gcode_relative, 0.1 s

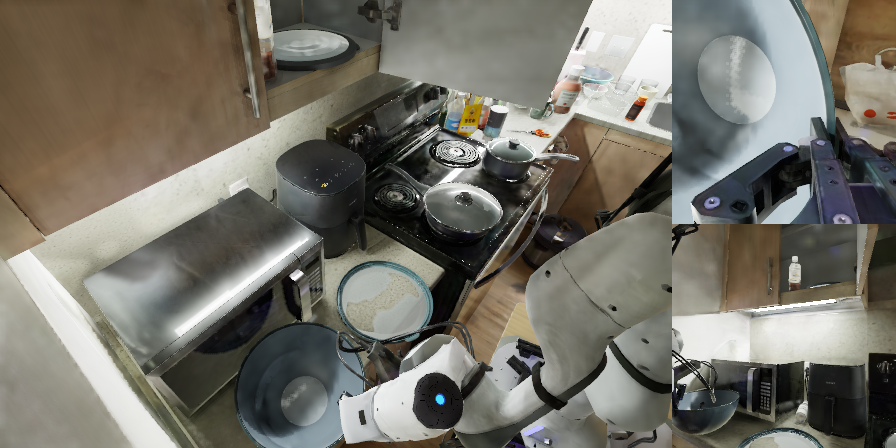R 343 325 116, 35 2 -93, -93 -9 -36, 7. Camera 235 532 930, 43 -57 -70, -80 -60 0

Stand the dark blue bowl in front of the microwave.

G91 G1 X0.3 Y0.4 Z-0.1 A0.0 B0.0 C0.0 S0.2
